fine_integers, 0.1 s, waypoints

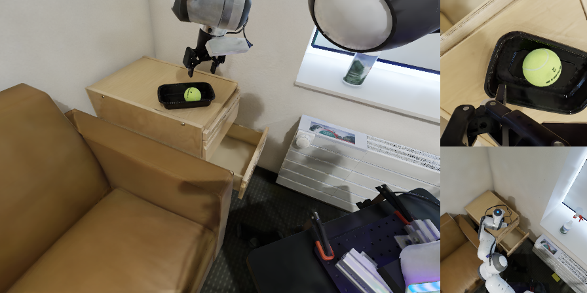R 756 235 141, 22 14 -97, -23 97 8, 88. Camera 59 438 504, 65 -28 -71, -34 -94 6
75576,23495,14116,-3288,28787,1646,8840

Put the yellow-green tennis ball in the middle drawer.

76390,25129,12702,-2812,29337,1364,8840
